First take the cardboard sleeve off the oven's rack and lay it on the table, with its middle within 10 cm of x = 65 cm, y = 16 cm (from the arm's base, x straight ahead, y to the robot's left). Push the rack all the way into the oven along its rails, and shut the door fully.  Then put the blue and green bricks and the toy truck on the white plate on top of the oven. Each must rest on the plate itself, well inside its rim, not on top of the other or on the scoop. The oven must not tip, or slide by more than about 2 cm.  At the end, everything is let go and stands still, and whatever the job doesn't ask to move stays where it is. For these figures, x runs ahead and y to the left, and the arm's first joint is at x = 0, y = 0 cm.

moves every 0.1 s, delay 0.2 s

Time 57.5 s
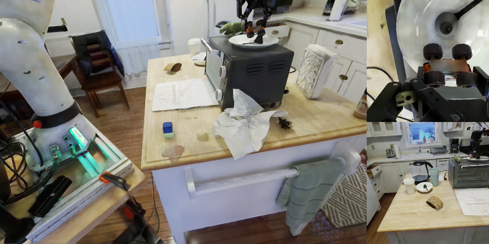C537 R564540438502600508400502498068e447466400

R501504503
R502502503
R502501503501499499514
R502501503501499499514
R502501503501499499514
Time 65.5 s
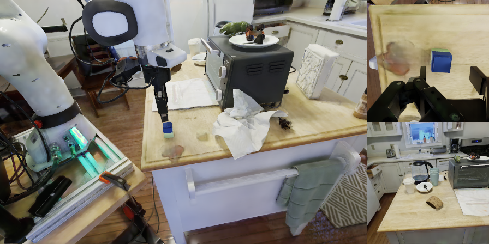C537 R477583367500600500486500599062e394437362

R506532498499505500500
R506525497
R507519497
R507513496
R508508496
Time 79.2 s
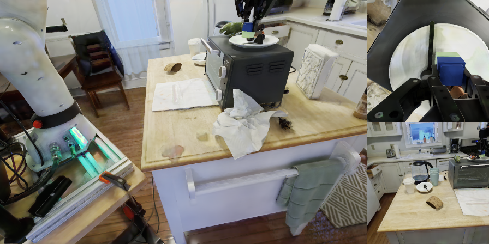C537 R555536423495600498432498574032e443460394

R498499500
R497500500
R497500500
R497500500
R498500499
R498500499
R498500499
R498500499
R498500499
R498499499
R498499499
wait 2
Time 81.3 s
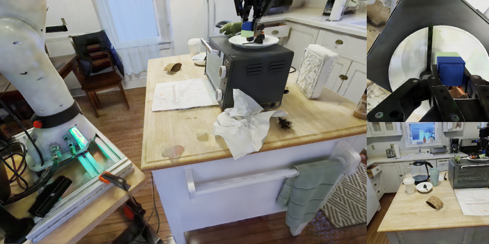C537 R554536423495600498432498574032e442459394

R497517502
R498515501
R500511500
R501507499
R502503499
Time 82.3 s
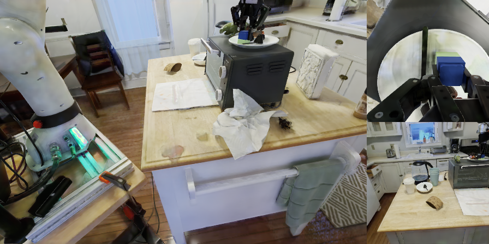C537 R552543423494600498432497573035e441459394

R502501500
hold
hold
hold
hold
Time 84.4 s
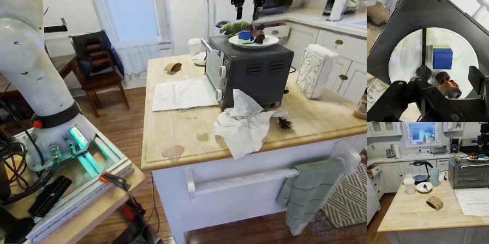C537 R551526423497600499433499574063e438455392

R489489497499500502510
R492497498
R494501498
R494502498
R495501498
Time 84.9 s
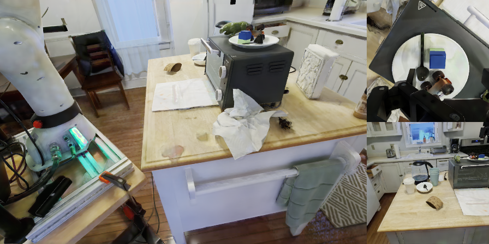C537 R548519422497600499433499574088e435453391

R496500499
R498499499
hold
hold
hold
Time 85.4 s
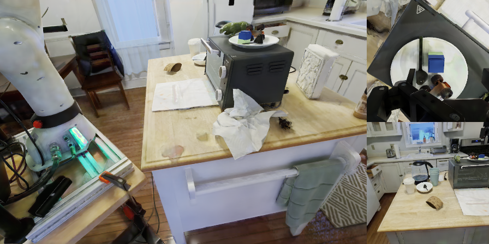C537 R547520422495600498433498574088e435453391

hold
hold
hold
hold
hold
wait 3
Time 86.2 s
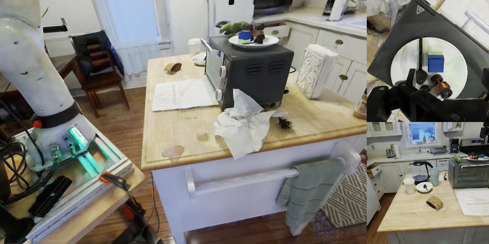C537 R547519422495600498433498574088e435453391

hold
hold
hold
hold
hold
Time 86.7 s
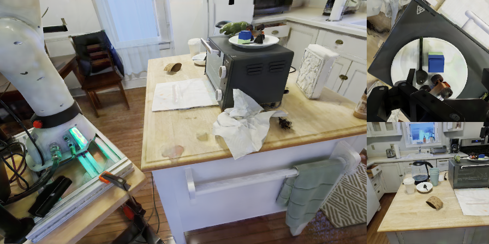C537 R547519421495600498433498574088e435453390

done
